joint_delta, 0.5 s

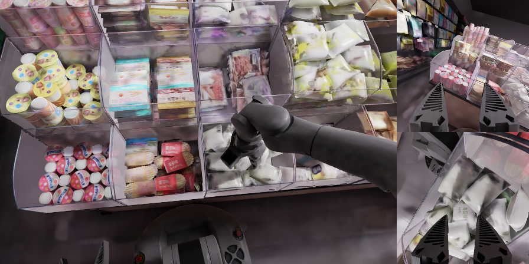R joints 46 -32 -141 -88 24 -10 63, 401 -257 142, 0 -16 -99, 86 50 -9, 86. L joints 140 -18 -10 -167 -17 30 -11, 214 271 231, 93 2 -35, 14 -94 30, 119. Base. Camera 196 -15 948, 38 -12 -92, -23 -97 3

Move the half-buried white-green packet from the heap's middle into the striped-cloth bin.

R501526475505524503476497 B500500499
